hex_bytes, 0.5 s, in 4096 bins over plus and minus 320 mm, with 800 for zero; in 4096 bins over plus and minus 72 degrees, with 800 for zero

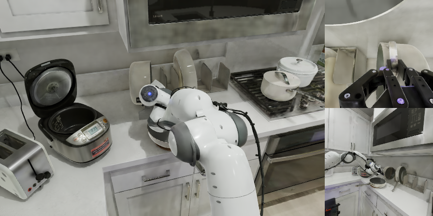R -77 697 1050, -6 63 78, -99 3 -11, 15. Camera 810, 0 58 81, 100 0 0

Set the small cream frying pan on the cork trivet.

82E7A982E7857AB795FE8
